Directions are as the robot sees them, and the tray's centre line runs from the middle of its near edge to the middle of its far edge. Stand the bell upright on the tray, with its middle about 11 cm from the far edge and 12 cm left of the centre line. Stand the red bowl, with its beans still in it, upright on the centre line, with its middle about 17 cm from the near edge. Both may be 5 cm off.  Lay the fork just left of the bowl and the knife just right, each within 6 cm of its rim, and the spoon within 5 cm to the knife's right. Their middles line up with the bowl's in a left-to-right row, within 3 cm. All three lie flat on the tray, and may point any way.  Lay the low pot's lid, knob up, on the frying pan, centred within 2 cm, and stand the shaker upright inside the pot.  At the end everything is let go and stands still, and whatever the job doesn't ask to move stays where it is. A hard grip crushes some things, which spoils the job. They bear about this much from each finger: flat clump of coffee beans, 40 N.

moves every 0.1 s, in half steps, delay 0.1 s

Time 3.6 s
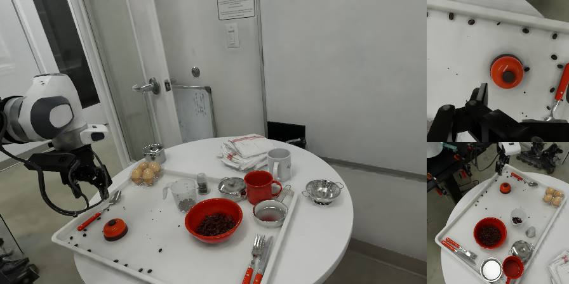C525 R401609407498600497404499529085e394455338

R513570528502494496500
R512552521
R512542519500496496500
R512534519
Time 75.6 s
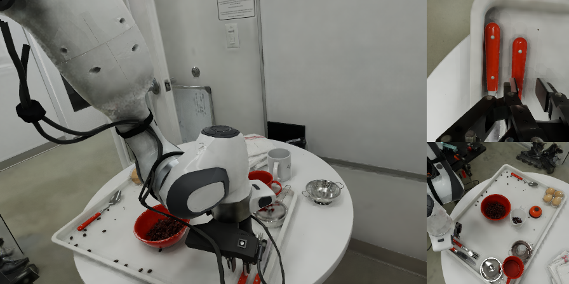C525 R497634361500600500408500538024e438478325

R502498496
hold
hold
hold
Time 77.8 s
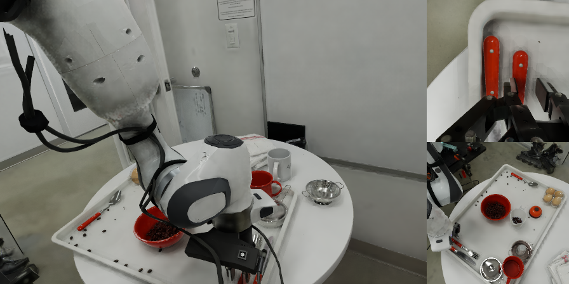C525 R496638358498600500408498539024e440480324

R512514499
R508510499
R504506500
hold
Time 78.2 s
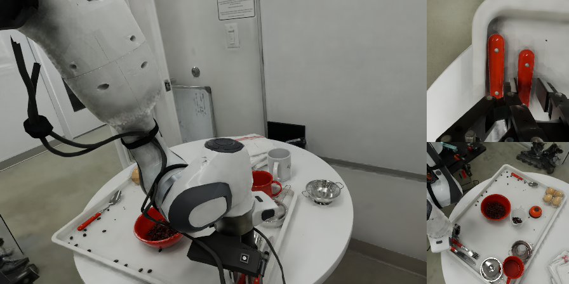C525 R497640358500600500408499539024e441482325

hold
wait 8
R500498496
R500498496
R500496496498500500475
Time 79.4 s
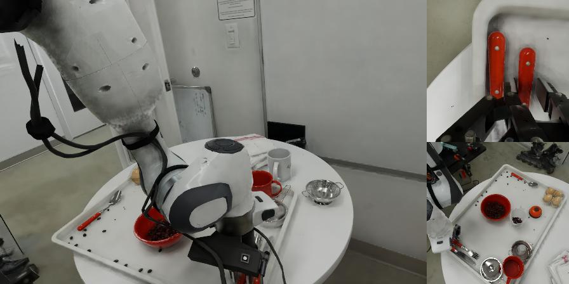C525 R498640358500600500408500539024e441482325

R498496498498500500475
R498496498498500500479
R498496500500500500485
R498496500500502500485
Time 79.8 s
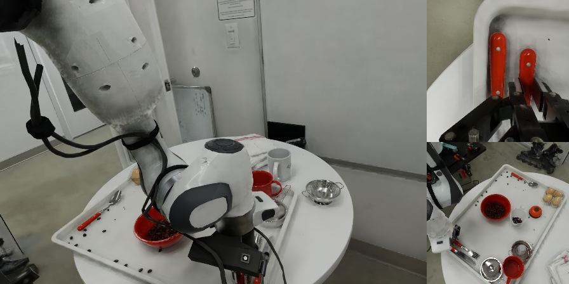C525 R498640358500600500408500539014e441482325

R498498498500502500485
R498480498
R496462498
R496444498
R494434497
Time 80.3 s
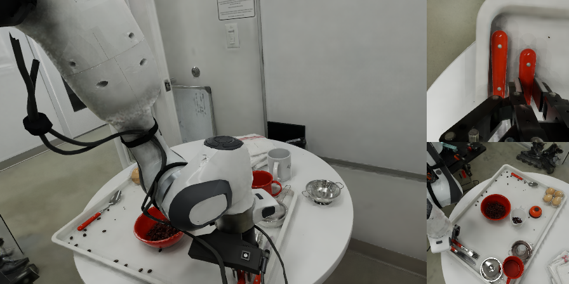C525 R498636358501600500408501539014e440480325

R492448497
R490466497
R488486499
R488498499
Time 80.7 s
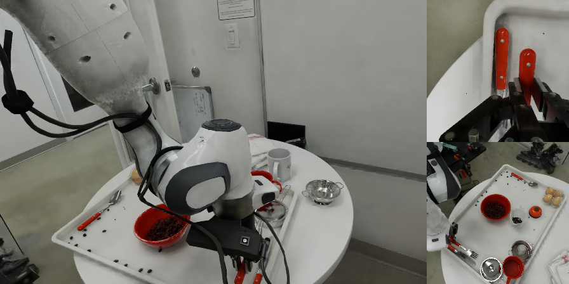C525 R499629358501600500408501539014e437475323

R490502501
R492502501
R496500504
R498500504
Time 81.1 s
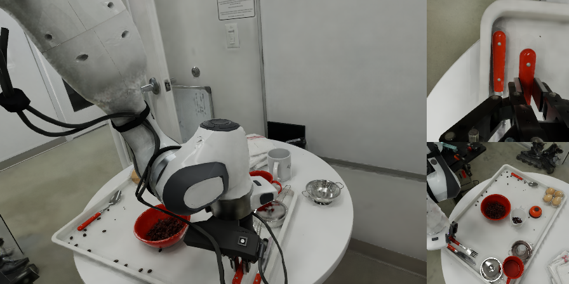C525 R498630358501600499408501539014e437475323

hold
hold
hold
hold
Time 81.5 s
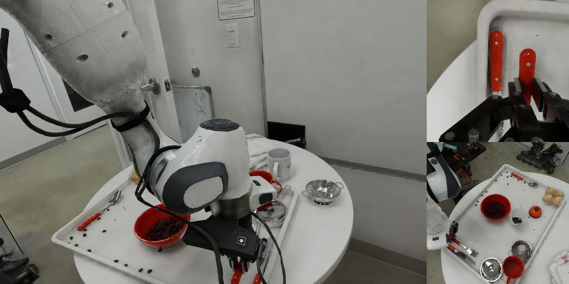C525 R497630358500600500408500540014e437475323

hold
hold
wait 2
R475486507
R450474514
